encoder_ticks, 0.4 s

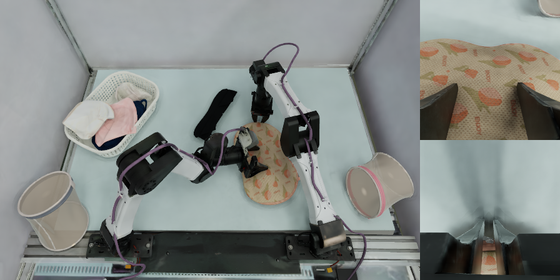R joints 16 158 152 -83 0 25, 466 -152 13, 3 1 -100, -15 -99 -2, 14. L joints -50 122 55 56 26 -1, 286 -141 70, 25 -95 -18, -96 -27 9, 78. Camera -174 1 963, 51 3 -86, 2 -100 -2
2232,3851,3782,1108,2048,2335,14,1476,3434,2670,2680,2339,2042,78

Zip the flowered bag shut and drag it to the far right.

2185,3746,3591,1181,2063,2484,13,1476,3445,2660,2635,2339,2049,78
